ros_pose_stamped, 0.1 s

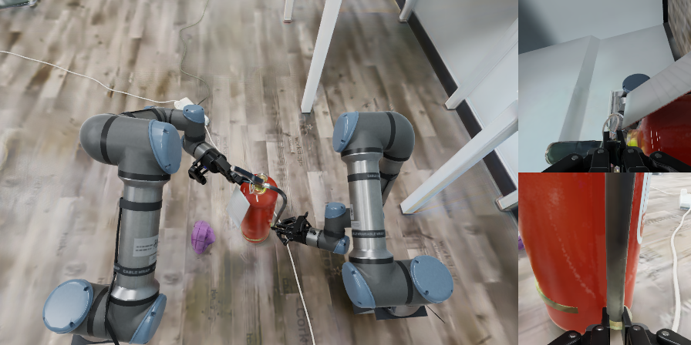R 320 -113 69, 44 77 -45, 87 -50 0, 14. L 349 35 458, -74 -60 29, -12 -31 -94, 10. Camera -105 41 1279, 50 -8 -86, -8 -100 4
right_pose: {position: {x: 0.3204, y: -0.1135, z: 0.0693}, orientation: {x: -0.737, y: -0.427, z: -0.453, w: 0.263}}
right_gripper: {position: 0.0142}
left_pose: {position: {x: 0.3489, y: 0.0352, z: 0.4579}, orientation: {x: -0.302, y: -0.512, z: 0.752, w: 0.284}}
left_gripper: {position: 0.0098}

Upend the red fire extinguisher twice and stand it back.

right_pose: {position: {x: 0.3285, y: -0.1166, z: 0.0924}, orientation: {x: -0.729, y: -0.440, z: -0.448, w: 0.271}}
right_gripper: {position: 0.0000}
left_pose: {position: {x: 0.3524, y: 0.0340, z: 0.4840}, orientation: {x: -0.293, y: -0.517, z: 0.757, w: 0.271}}
left_gripper: {position: 0.0001}
